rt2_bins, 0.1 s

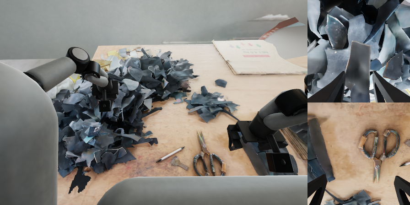R 291 -229 194, -1 0 -100, 1 100 0, 89. L 558 259 144, 24 9 -97, -16 99 6, 38. Base. Camera 64 58 628, 70 -1 -72, -1 -100 0

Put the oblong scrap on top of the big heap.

0 128 128 128 128 128 128 2 131 126 127 127 127 128 255 128 128 128
